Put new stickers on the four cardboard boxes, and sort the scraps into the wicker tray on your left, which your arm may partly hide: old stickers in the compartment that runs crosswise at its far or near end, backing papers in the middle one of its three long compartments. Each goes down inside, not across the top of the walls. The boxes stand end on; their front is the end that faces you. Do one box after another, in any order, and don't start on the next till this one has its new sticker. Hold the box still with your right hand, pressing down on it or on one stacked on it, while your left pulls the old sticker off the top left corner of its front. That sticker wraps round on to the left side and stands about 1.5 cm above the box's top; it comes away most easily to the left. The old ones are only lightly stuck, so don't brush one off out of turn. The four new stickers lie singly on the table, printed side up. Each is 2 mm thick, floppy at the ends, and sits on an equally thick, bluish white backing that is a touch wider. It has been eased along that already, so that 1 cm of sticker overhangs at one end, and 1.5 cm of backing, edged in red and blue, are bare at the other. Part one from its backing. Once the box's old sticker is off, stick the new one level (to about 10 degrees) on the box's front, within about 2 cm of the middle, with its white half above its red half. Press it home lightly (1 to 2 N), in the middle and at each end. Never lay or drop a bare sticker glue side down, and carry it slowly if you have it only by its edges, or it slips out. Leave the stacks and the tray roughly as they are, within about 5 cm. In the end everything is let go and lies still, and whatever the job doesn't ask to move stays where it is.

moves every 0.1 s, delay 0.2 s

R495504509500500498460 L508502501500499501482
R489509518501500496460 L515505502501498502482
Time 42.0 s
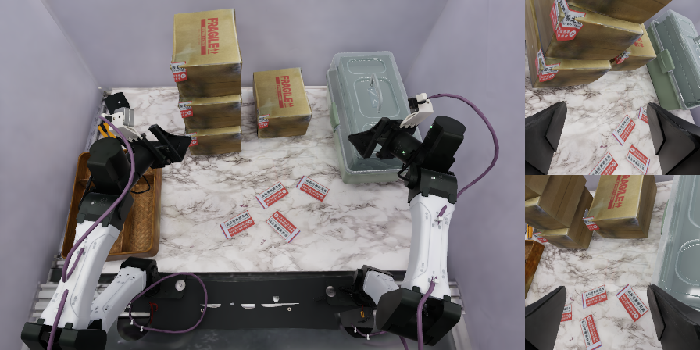C562 R565667373452528583584542535082 L446670368537521591580444480082

R484514529502499494460 L525508504502496503487
R481515538504500493481 L527510507503493503500
R483513543506501491487 L527508512504490503500
R491506534507502492500 L514502513505489502500
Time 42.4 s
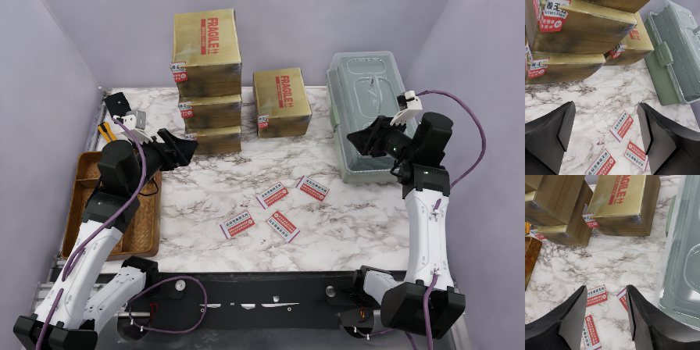C562 R559672378450532580584541536029 L455673367539523589582447478064

R491503534508502492500 L513500515506488501500
R491500536509502491500 L515499516506488501500
R485501542510501490500 L523499516507488501500
R487497535510501492500 L519497513506490500500
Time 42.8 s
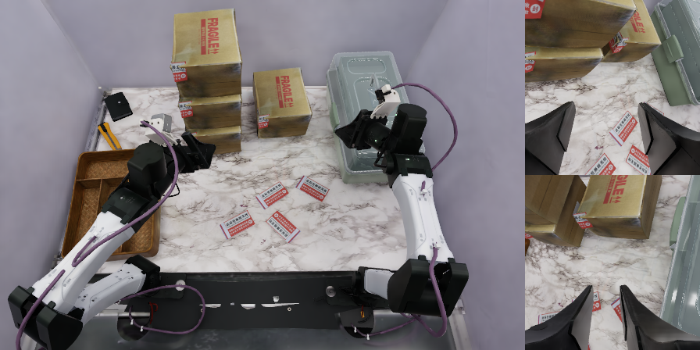C562 R554679387452536580586536535026 L462678369533525591586452482064

R488491537512501492500 L516497515507489499500
R489486540513502491500 L516496516508488499500
R484487547514501491500 L523495517509488499500
R486487538512500492500 L519497513507491499500
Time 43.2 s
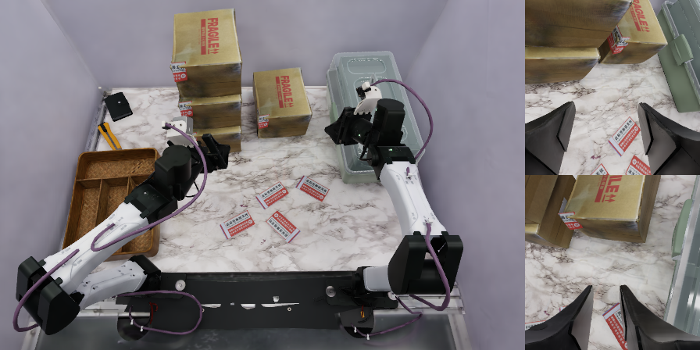C562 R549686395454540579588530536026 L470682373527524593589457486064

R487490538511500492500 L518496516507490500500
R488489539512501492500 L517490519508489499500
R483488547513500492500 L524491521509489500500
R485488537512500493500 L521489517508492499500
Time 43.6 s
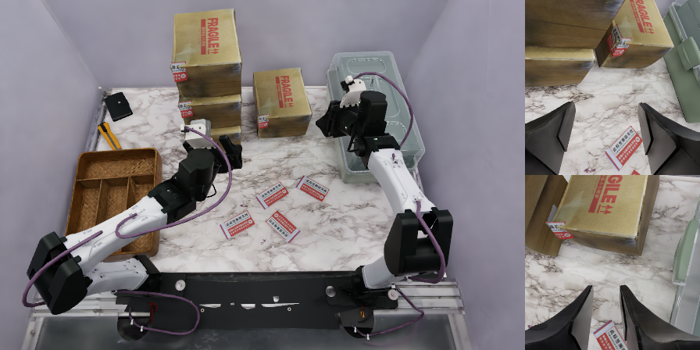C562 R544691404455542579589523538026 L478688376520524595592461490064

R485490537511500493500 L519488519509491499500
R486489539512501493500 L517486521509490499500
R481488547513500492500 L524488525510489500500
R485488538512500494500 L519490519508492501500
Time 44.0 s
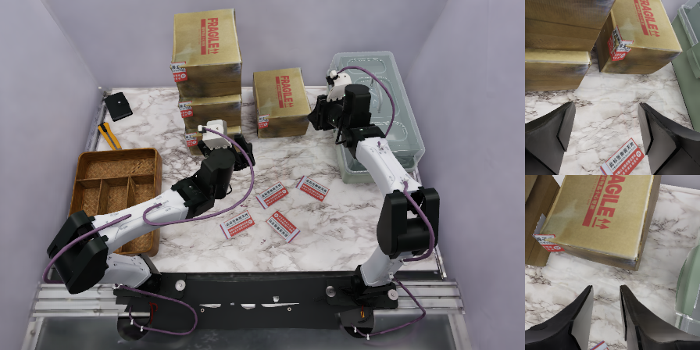C562 R538695413457543579590517540026 L485692381514522597593465495064

R485492537510500493500 L516493521508491501500
R485491538510500493500 L515492523508491502500
R481489546512500492500 L520492529509490502500
R483490536510500494500 L516493521507492501500
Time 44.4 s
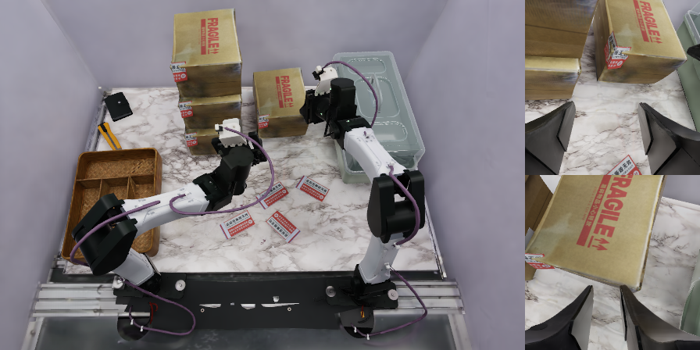C562 R533699423458543580590509542026 L491695387507519598595469499064

R484497532508500493500 L514497524507492502500
R485496534508500493500 L513497528507490503500
R485493536508500493500 L515496532508490503500
R489497525505500494500 L513503536507490504500
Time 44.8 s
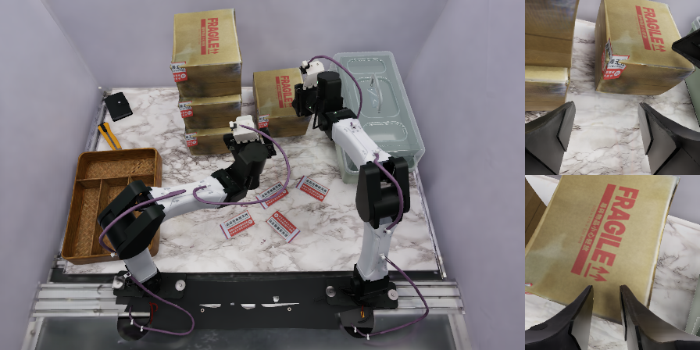C562 R527703432460543581590502544026 L497699394500515599596474504064

R495501511501500495500 L508505536507489505500
R499499504499500496500 L506500534507490504500
R502497501498501496500 L501497533507490503500
R502499499497501496500 L497495529506491503500
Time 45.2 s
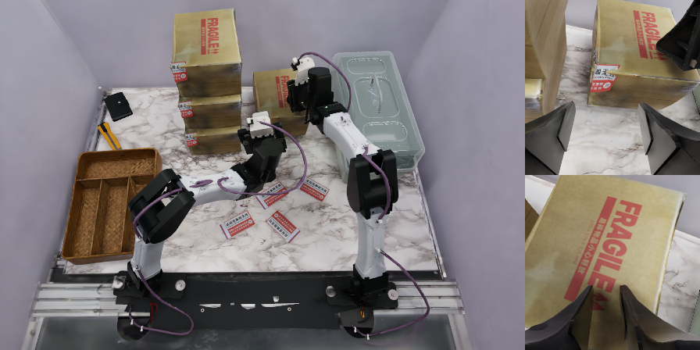C562 R524707437461546580590499545026 L504705403493511599598480509064

R502499499498501497500 L496490521505493501500
R502501498497500497500 L495489513504495500500
R502501498497500497500 L495488507503496499500
R502501498497500497500 L496488506503496499500
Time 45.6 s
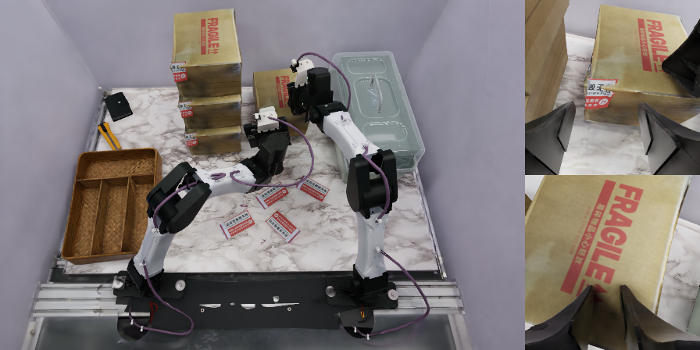C562 R525709435462550578590499544026 L504707409488508599598483513064

R502504496496500497500 L496489505503497499500
R503507496496500497500 L496489506503497499500
R503509495495500497500 L497492505502497499500
R504511493494500497500 L497495504
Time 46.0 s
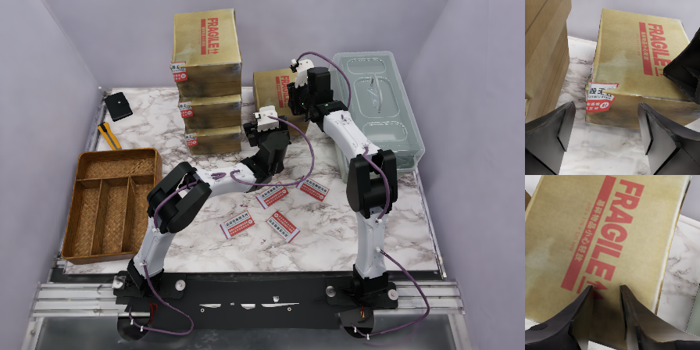C562 R525709435463552577590499544026 L504706410487507599597482514064

R504514491493500496500 L498499502
R505516490491500496500 L499503500
R504516490491500496500 L500504499
R505516490491500496500 L501503499
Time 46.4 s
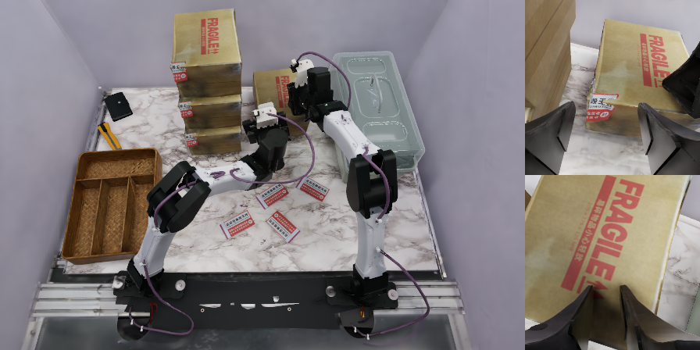C562 R525709435463552577590499544026 L503703411485505599597481516064

R504516491492500496500 L501502499
R504516492493500496500 L500502499
R504516492493500496500
R504516492493500496500 L500502499
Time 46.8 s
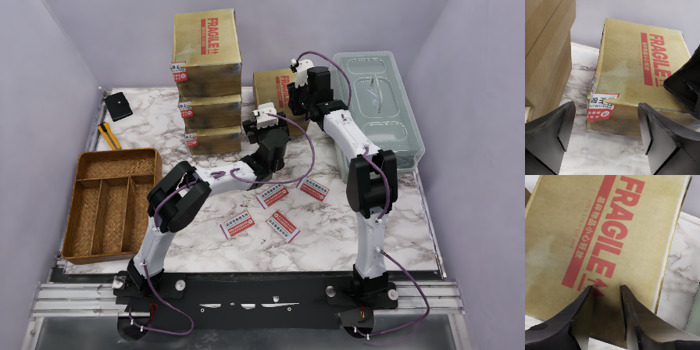C562 R525709434463553576590499544026 L503704411484505599597481516064

R504516492493500497500
R504516493494500497500 L500502499
R503515494495500497500
R503514495495500498500
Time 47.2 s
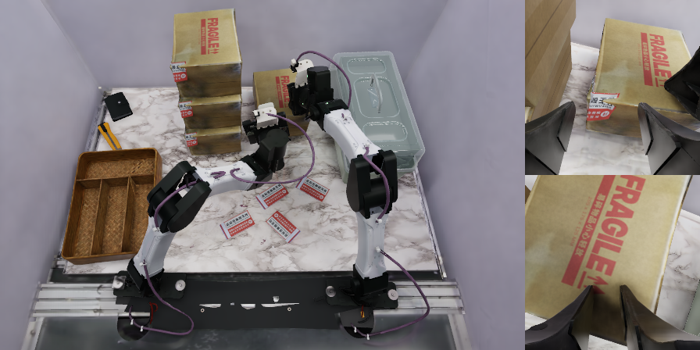C562 R526709433463555575590499545026 L503704411484505599597481516064

R502513495496500498500
R503513496496501498500
R501513496496500498500
R502512496496501498500
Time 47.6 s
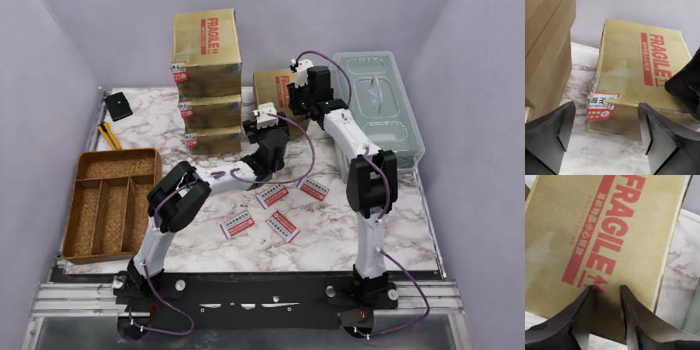C562 R526709433463555575589499545026 L503704411484505599597481516064

R503512496496501498500
R503512496496501499500
R503512496497501499500
R502512496496501499500
R502512496496501499500
R502512496497501499500
R502512496496501499500
R502512496496501499500
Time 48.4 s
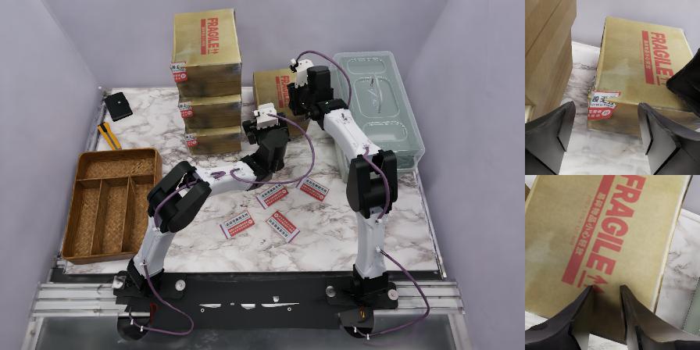C562 R526709433463555575589499545026 L503704411484506599597482516064

R502512496496501499500 L500500504
R503512496496501499500 L499500508
R502512496496501499500 L498502517
R502512496496501499500 L497503524
R502512496497501499500 L498501523
R502512496497501499500 L500500521
R503512496496501499500 L503499517502502498500
R502512496496501499500 L505497515502502498500
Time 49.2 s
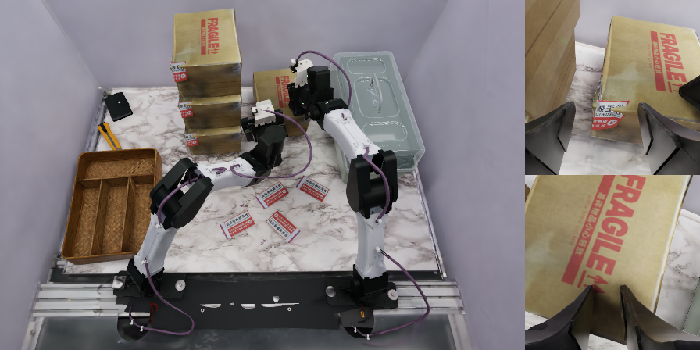C562 R526709433463555575589499545026 L500708416482507598597484519064

R502512496496501499500 L505499512502502498500
R502512496497501499500 L504499510502502498500
R502512496497501499500 L505498508503501497500
R502512496496501499500 L505497508503501497500
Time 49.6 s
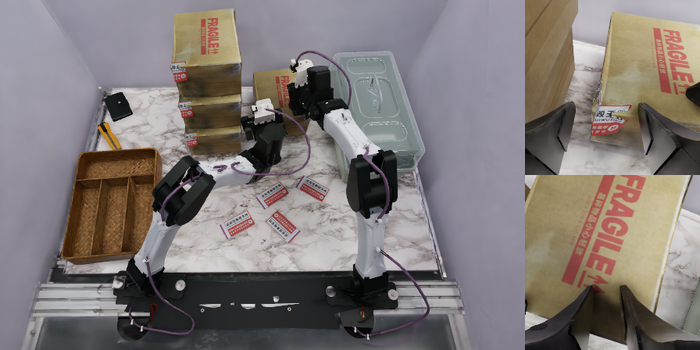C562 R526709433463555575589499545026 L500711418483508598597485518064

R502512496496501499500 L505498508503501497500
R502512496496501499500 L505501508503501498500
R502512496497501499500 L504500507502501498500
R503512496496501499500 L504500507
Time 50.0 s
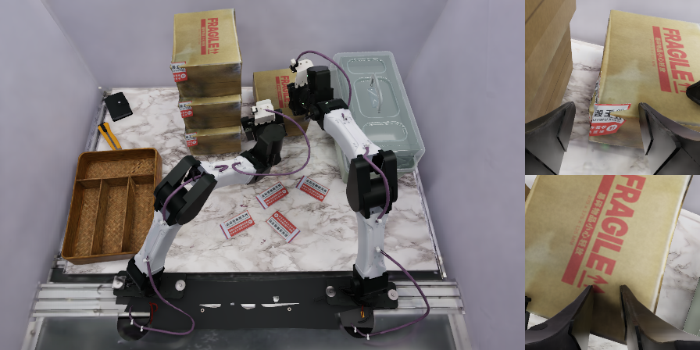C562 R526709433463555575589499545026 L501711419484507598597483517064

R503512496496501499500 L503500506
R502512496496501499500 L503500506
R502512496496501499500 L503500506
R502512496497501499500 L503500506
R502512496497501499500 L502500505
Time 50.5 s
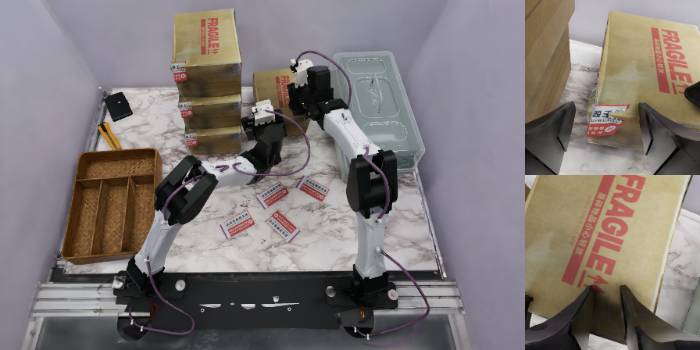C562 R526709433463555575589499545026 L501711419484506598597482517064

R502512496496501499500 L501500503
R502512496496501499500
R502512496496501499500
R502512496497501499500
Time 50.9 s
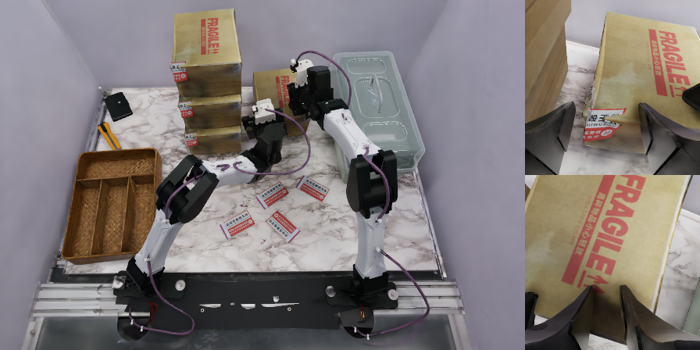C562 R526709433463555575589499545026 L502711420485506599597481516064

R502512496497501499500
R503512496496501499500
R503512496496501499500 L500500500500500500467
R502512496496501499500 L500500500500500500467
R502512496497501499500 L499501500500499501477
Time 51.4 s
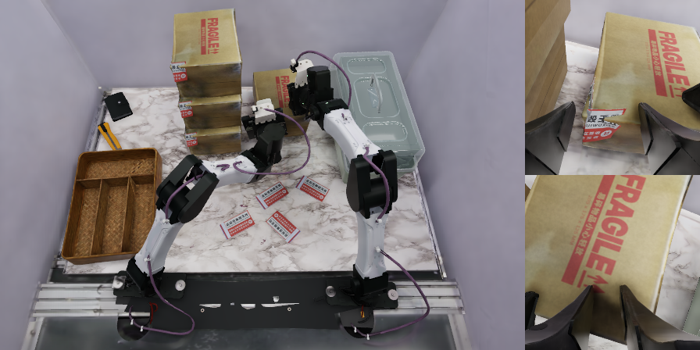C562 R526709433463555575589499545026 L502711420485506599597481515055

R501512496496500499500 L503502498499501502490
R501513496496500499500 L501502498499501502490
R501512496496500499500 L499501498499501502490
R501512496496500499500 L495499497
R501513496496500499500 L491498496
R501513496496500499500 L488496493
R501512496496500499500 L485494489
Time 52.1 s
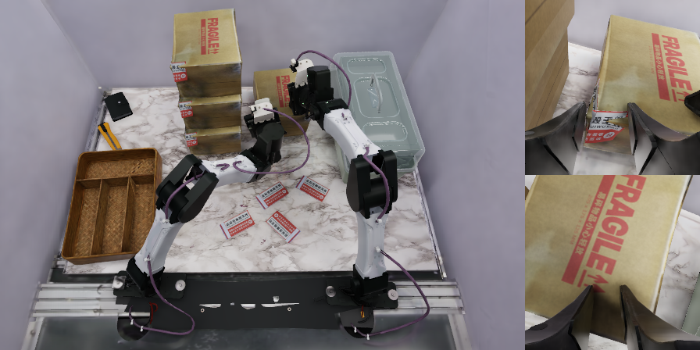C562 R526709433464555575590498544026 L501711421483505598596479518042

R501512496496500499500 L486490476
R501512496496500499500 L487488463
R501512496497500499500 L487485452499497502490
R502512497 L488482447500495502490
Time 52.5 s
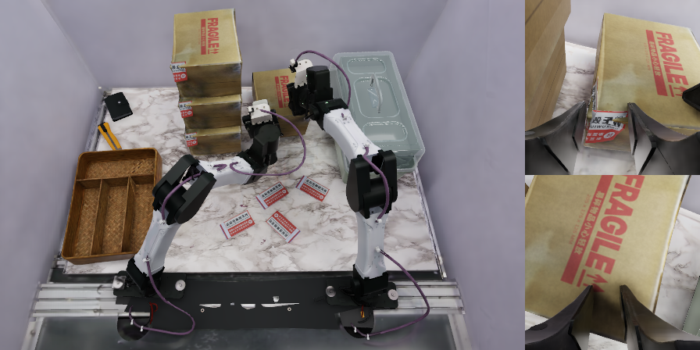C562 R525709433463556574589498545026 L499711418489506599597480512041

R501511497 L494482458501496500490
R501506497500501500500 L494477468503495497490
R501501497503501501500 L491474474504494495490
R502490498509501503500 L489476480504494495490
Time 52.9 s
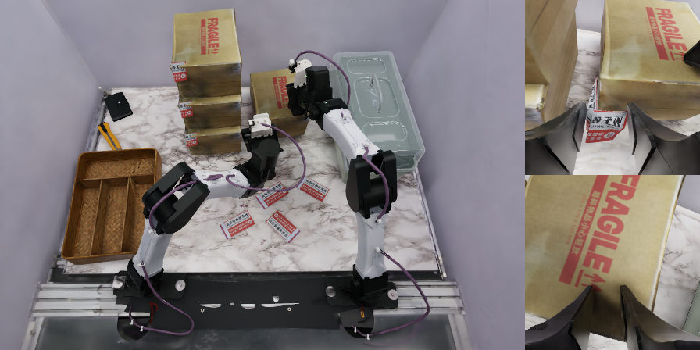C562 R525709433463556574589498545026 L501711405490509599598486511041

R502481498513501504500 L488477486504494495490
R502478498512500504500 L491478490504495494490
R501472499512500504500 L492481492504496495490
R501467499513500504500 L492481492504496495490
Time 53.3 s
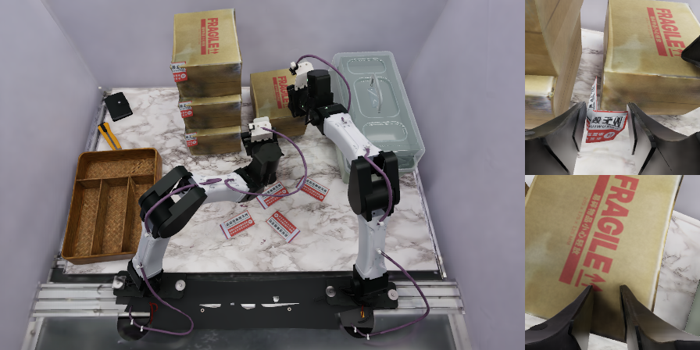C562 R525709432462550578589497545026 L499710402488508599598487513041

R501463499514500504500 L492481492504496495490
R501460500514500505500 L494480494504497494490
R500457501515500505500 L497483497504497494490
R499458502514500505500 L499491499502499496490
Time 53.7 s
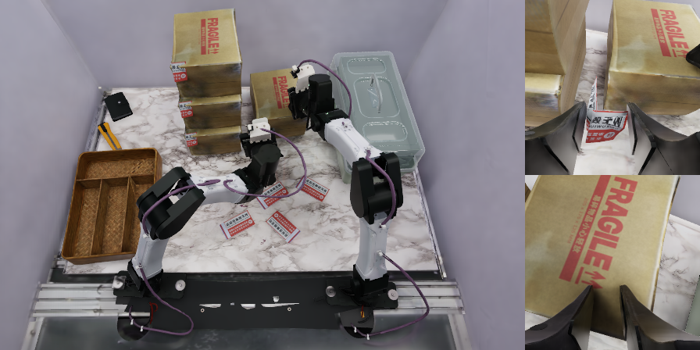C562 R526709431462546580589496545026 L497708401485507599598486515041

R499455502514500505500
R499452503515500505500 L501505500
R499450503516500506500 L502505500
R499449503516500506500 L501505500
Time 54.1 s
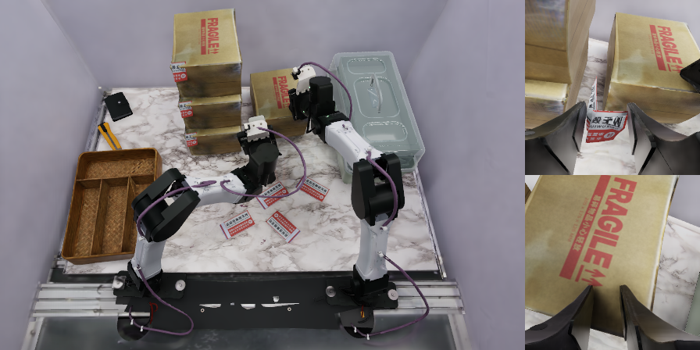C562 R526709431462544581589495545026 L497704400484505599597482517041

R499449503516500505500 L502504501
R499449504515500505500 L501504501
R499449504515500505500 L502503501
R499449504514500505500 L502503500
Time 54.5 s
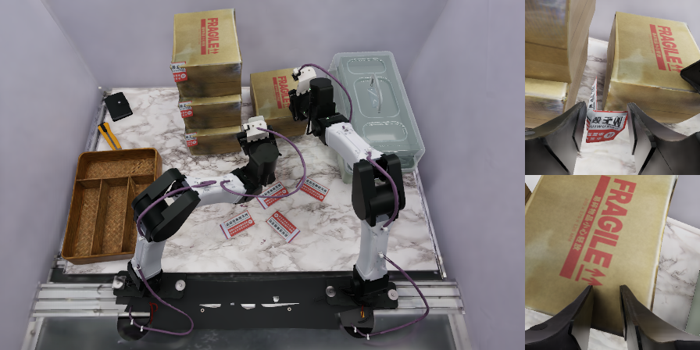C562 R526709431462543582589495544026 L497704400484505599597481517041

R499449504514500505500 L501503501
R499450504514499505500 L501503501
R498450506514499505500 L501503501
R497451508515499505500 L500503500
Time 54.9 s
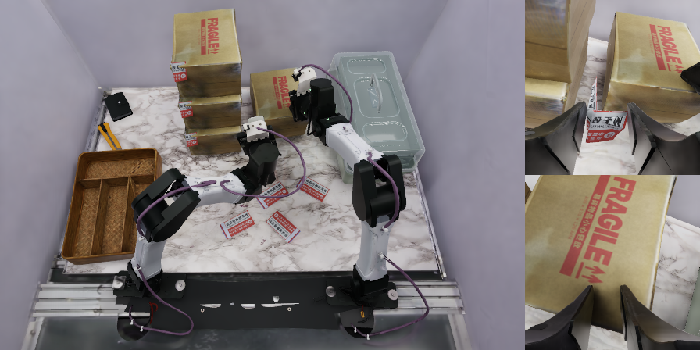C562 R526708429462543582590495544026 L497704400484505599597481517041

R497456510514499505500 L500503500
R497465510512500504500 L500503500
R497476510510500504500 L500503500
R498484509507500503500 L500503500
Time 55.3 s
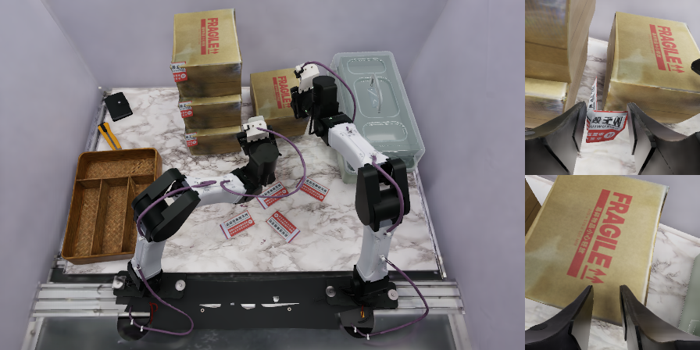C562 R526700430461537584590494544026 L497704400484505599597481517041

R498489507505500502500 L500502500
R498493505503499502500 L500502500
R499496503
R499499502
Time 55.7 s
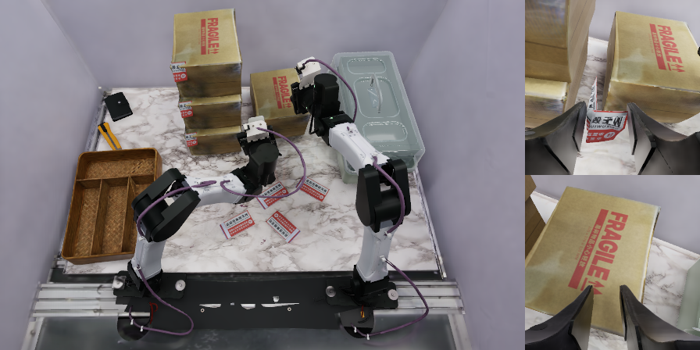C562 R526697431461532586590493543026 L497705400484506599597481517041

R499502501
R499504500
R499505500
R499505500
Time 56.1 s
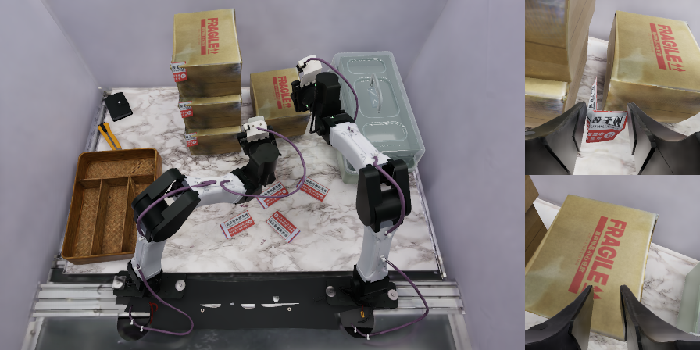C562 R526695432460530587590493544026 L497705400484506599597482517041

R499504500
R500505500
R500506500
R500506500
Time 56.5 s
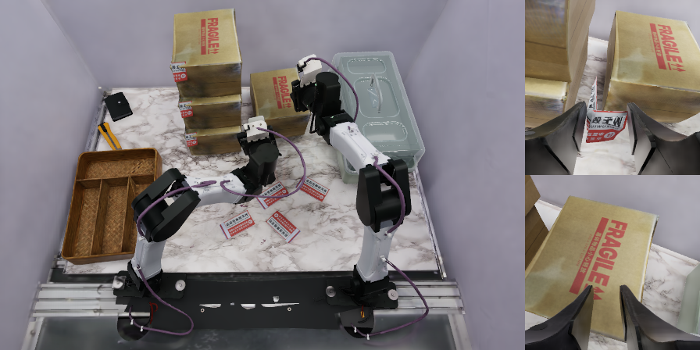C562 R526695432460529587590493544026 L497705400484506599597482517041

R500506500
R500506500
R500506500
R500505496497503500540 L496495491
R499503493495505500540 L491490482498500500490
R499502487493508501531 L485483472496500500490
R500499483491511502506 L482467465497501498490
R499493480491513502500 L479455462498500495490
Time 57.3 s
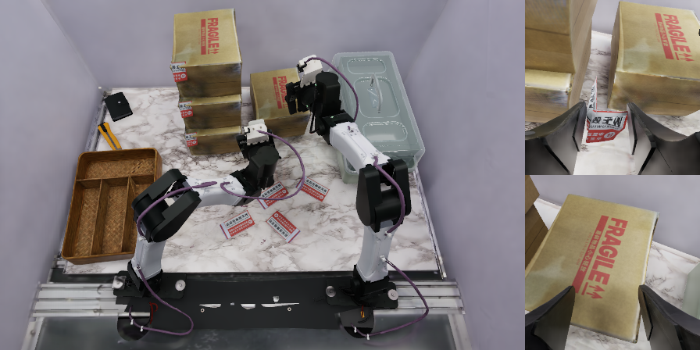C562 R527697431462532587591495542066 L495709397485510598598488516041

R499488482494510502500 L482462472500499495490
R500482481496511502500 L479472472498498497490
R502476480497512503500 L475482471496498499490
R503475478496514503500 L470483465494498501490
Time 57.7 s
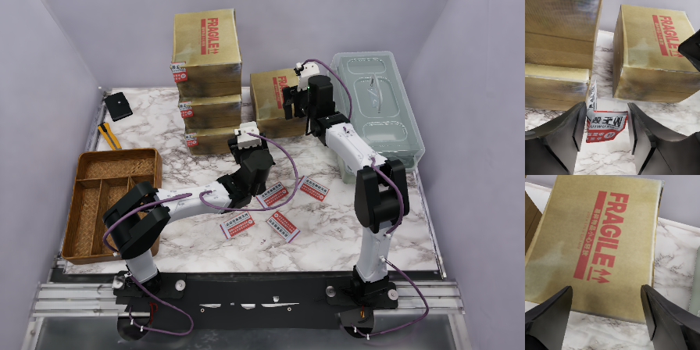C562 R526701428469542585594500534069 L491697388488512599598483513041

R502476481497511502500 L475479472496497499490
R502479481496512502500 L473475472497497498490
R503483480495513502500 L469480471496497499490
R504485477494514502500 L465482467494497501490
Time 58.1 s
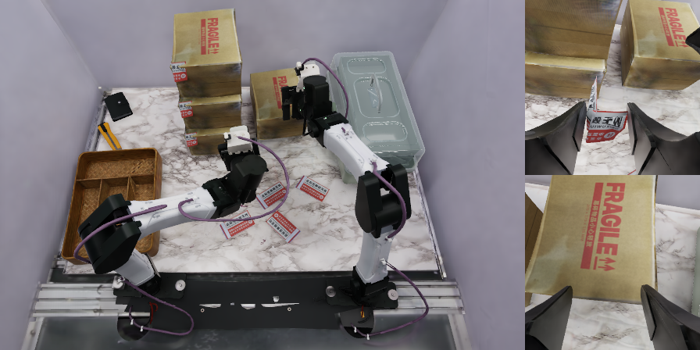C562 R525699424476546586597504525069 L486693379490517598598485513041

R503485479496511502500 L470484474496497500490
R503483479497512502500 L467484475495497500490
R504483479496513502500 L464488475494497501490
R504485476495515502500 L460487471493498502490
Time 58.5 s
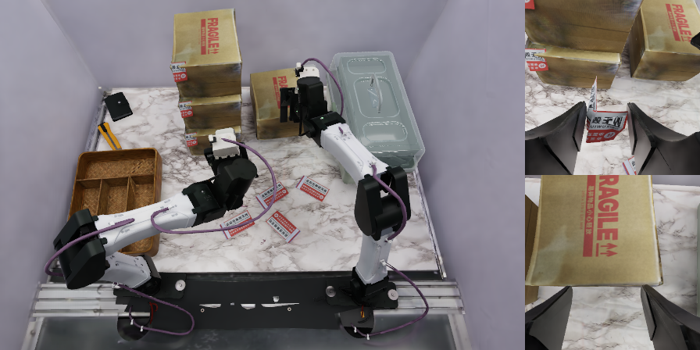C562 R525700420483552584598507516069 L478688371490522597598485513041

R503484480497512501500 L468487477495499501490
R505486478496512501500 L467488478495500500490
R506487478496513502500 L465491480493500501490
R506488476495514502500 L459492478492500501490
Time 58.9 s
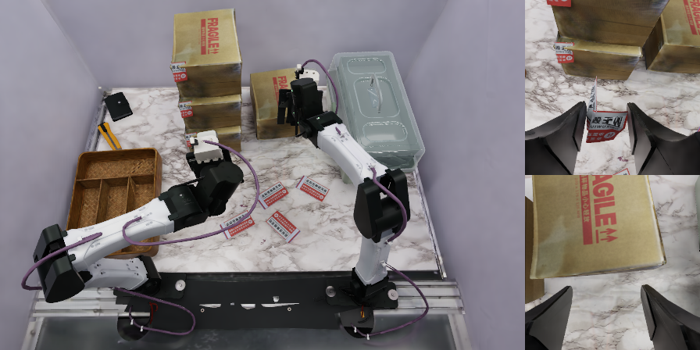C562 R524701415490557581599510505069 L469685364489528595598488515041

R505487479497512501500 L467491483494500500490
R504488478496512501500 L462492487494500500490
R505490477495513501500 L459495490493500500490
R506492475494514501500 L453496489492500501490
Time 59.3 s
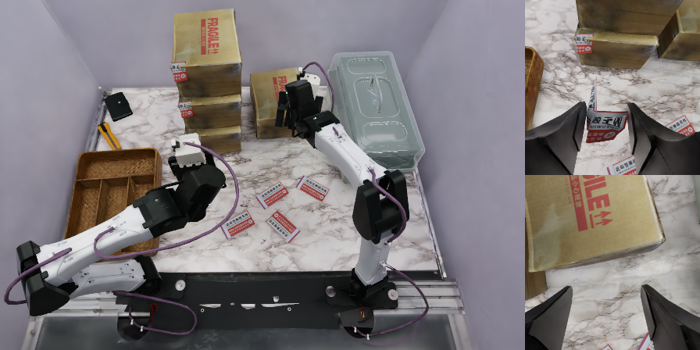C562 R524702411496563578599512495069 L459683358491534594599489514041

R506492479496512500500 L464496490494501501490
R506496477495512500500 L465500492493503503490
R507498477494513500500 L464505496492504504490
R506500475494514500500 L456507498491504504490
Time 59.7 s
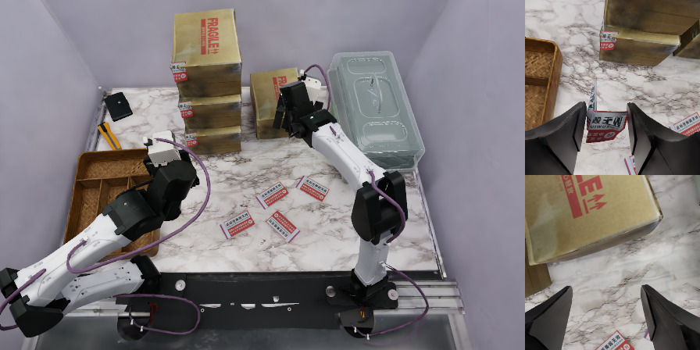C562 R524703407502567574598514485069 L447681356491539591598487516041

R506498479495512499500 L469507497493505504490
R506503478494512499500 L473505498494507503490
R507506477493513499500 L473506502493508503490
R507509475492514499500 L464509507492507502490
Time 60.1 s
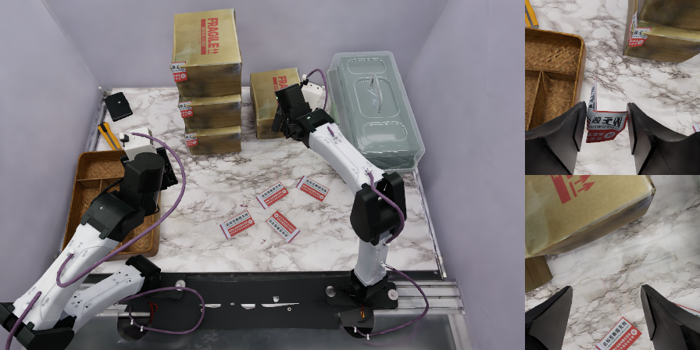C562 R524703402506572569595516474069 L434683355489546588598490518041

R506509479493511498500 L473506505495507502490
R506512478493511497500 L480506507496510501490
R506515478492512497500 L481507511496512501490
R507519476491513497500 L470507515496509501490
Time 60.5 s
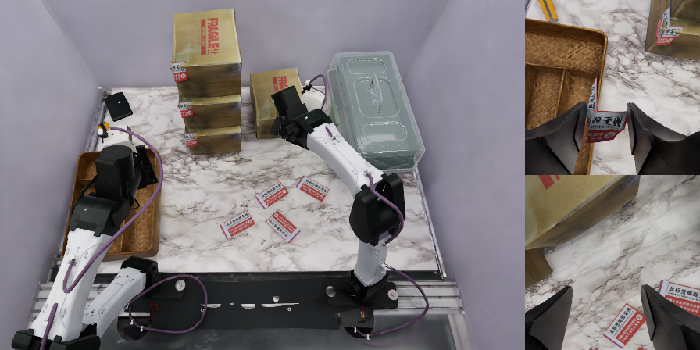C562 R524705398510576564592518464069 L422686357487554583598493520041

R507517480492511496500 L477504515498508502490
R507519479491511496500 L481501518500510502490
R507520477491512496500 L480498521502510502490
R507522475490513496500 L469498525503508502490
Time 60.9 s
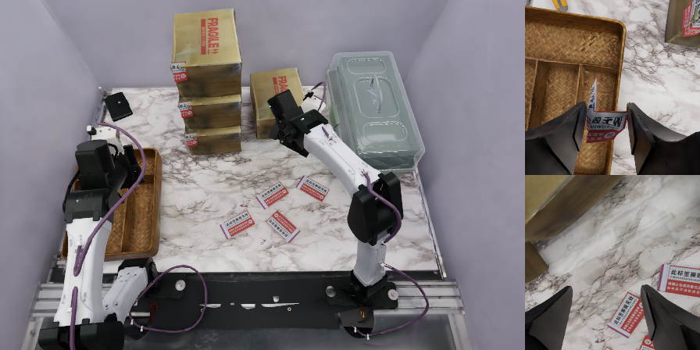C562 R523709393514581557587517454069 L412693359489563577598494519041

R507518478492510496500 L474492522505506503490
R508521477491510496500 L476491525505508504490
R508523476490511496500 L474489528506508504490
R507528472488512496500 L465487531507507505490
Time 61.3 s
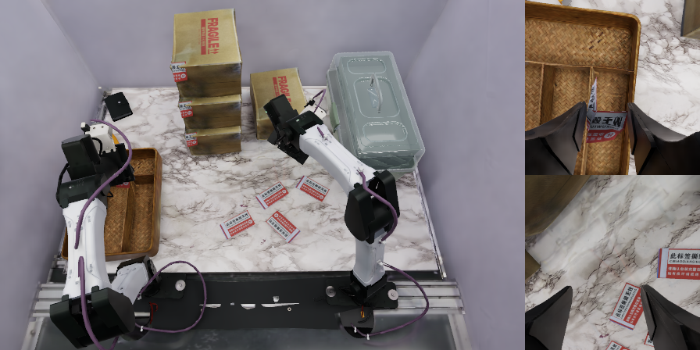C562 R523713389517585551582516445069 L404700362492569572598493518041

R507527473489509495500 L470485527507505505490
R506529471488509496500 L472488528506506505490
R507530469488509497500 L472488530506506505490
R507535465486511497500 L463491534506505505490
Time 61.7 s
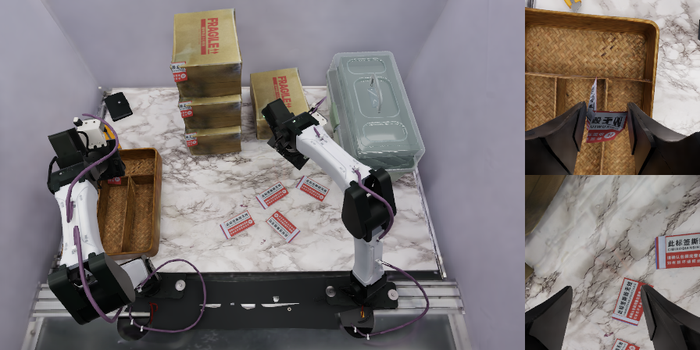C562 R523717386520587544575515436069 L395703367494571570599493516041

R508532468487508496500 L470491528506504505490
R507532468487508496500 L472492527506504505490
R507531469487507496500 L474488527506505506490
R507531468487507496500 L471487529506504506490
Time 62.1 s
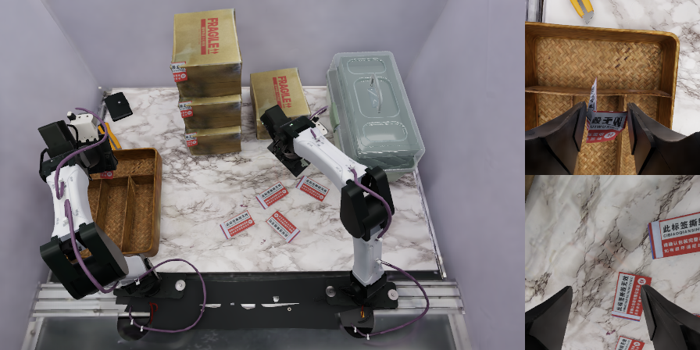C562 R523723382522591537569513428069 L387707373495574567599493514041

R508530469487507496500 L471489527506503505490
R508527470488506495500 L476490522506503505490
R509523472489504495500 L480487520506503505490
R509521474490503495500 L482485519507503505490
